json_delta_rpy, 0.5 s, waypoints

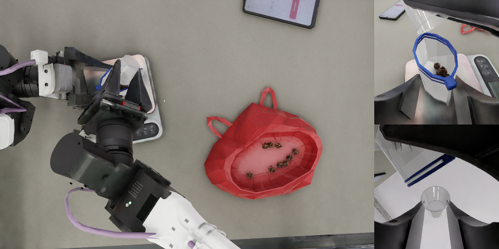R 400 58 142, 86 8 -50, 23 82 53, 34. L 396 86 57, 6 -100 -3, -100 -6 0, 49. Camera 302 0 706, 2 -9 -100, 2 -100 9

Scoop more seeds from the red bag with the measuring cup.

{"right": {"position": {"x": 0.1, "y": -1.9, "z": 4.8}, "rotation": {"roll": 0.8, "pitch": -1.7, "yaw": -1.1}, "grip": 0.27}, "left": {"position": {"x": 0.1, "y": 0.1, "z": 0.2}, "grip": 0.49}}
